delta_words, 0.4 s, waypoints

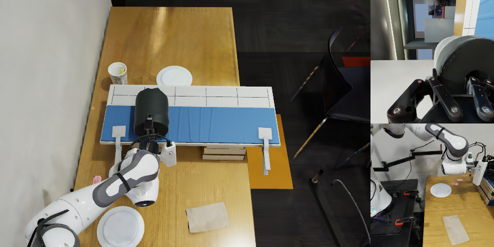R -134 1098 756, 1 1 100, 0 100 -1, 47. Camera 1369, 0 83 56, 100 0 0

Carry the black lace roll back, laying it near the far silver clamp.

R right 2 down 10 away 5 tipaway 0 open 32
